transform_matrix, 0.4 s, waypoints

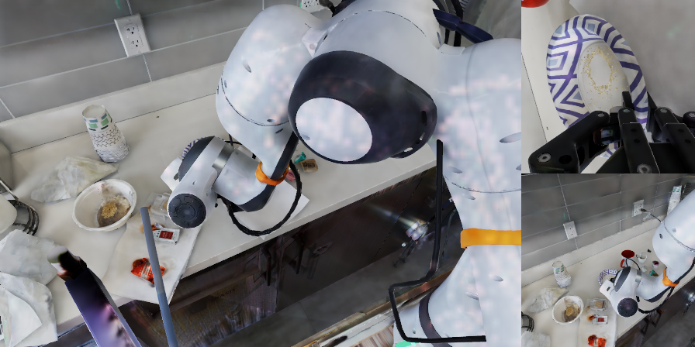R 573 284 21, 72 -25 -65, -61 22 -76, 14. Camera -22 374 747, 58 -25 -78, -39 -92 0
matrix: -0.336 -0.607 0.721 0.573 -0.942 0.224 -0.250 0.284 -0.009 -0.763 -0.646 0.021; gripper: 0.014

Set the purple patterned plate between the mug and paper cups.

matrix: -0.330 -0.580 0.745 0.581 -0.944 0.204 -0.259 0.281 -0.002 -0.789 -0.615 0.039; gripper: 0.015
